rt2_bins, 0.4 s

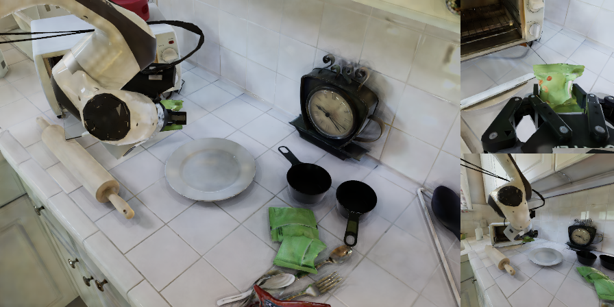R 617 8 112, 68 43 -59, 54 -84 2, 58. Camera 124 -555 659, 59 45 -67, 60 -80 0

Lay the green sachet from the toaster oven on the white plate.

0 130 83 120 126 130 128 202
